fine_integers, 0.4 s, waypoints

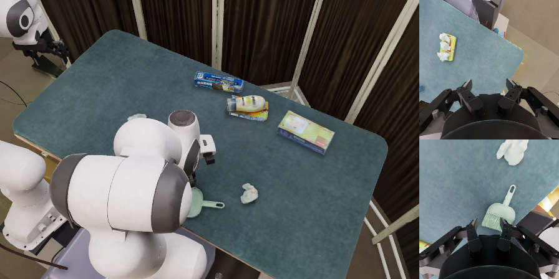R 311 -154 102, -2 -3 -100, -74 -67 3, 55. L 386 443 282, 0 1 -100, -48 88 1, 84. Camera -131 -466 1179, 47 25 -84, 48 -88 1
31060,-15395,10162,28449,-12522,-82,5457,38582,44305,28230,-7838,30403,97,8448

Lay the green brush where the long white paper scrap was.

28938,-22569,8022,26622,-16602,-78,5463,38585,44303,28232,-7844,30404,95,8465
